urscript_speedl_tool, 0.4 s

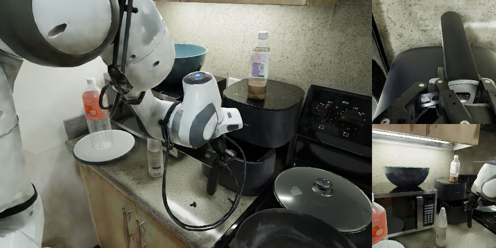R 107 494 671, 24 93 28, -75 -1 67, 34. Camera 618, 0 46 89, 100 0 0

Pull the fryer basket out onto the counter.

speedl(in_tool([0.085, 0.001, -0.036, 0.01, -0.01, 0.00]), a=5)
rq_move(255)
